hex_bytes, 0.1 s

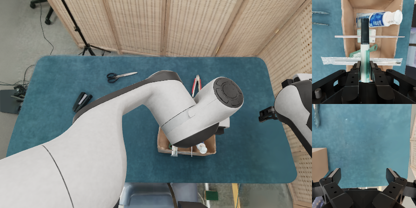R 429 590 174, 0 100 -1, 100 0 -7, 85. L 102 622 156, -13 99 3, -6 2 -100, 16. Camera 852, 0 93 37, 100 0 0

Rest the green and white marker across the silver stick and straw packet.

80080080080080080001481A80A84E80A7FE804FF1
